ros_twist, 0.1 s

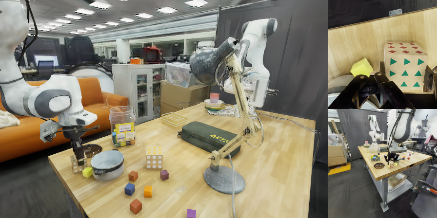R 478 102 40, 1 1 -100, 43 90 1, 54. Camera 143 -477 440, 84 46 -29, 49 -87 1

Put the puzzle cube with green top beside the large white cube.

twist: {linear: {x: 0.061, y: 0.000, z: 0.117}, angular: {x: -0.02, y: 0.02, z: 0.64}}
gripper: {position: 0.014}
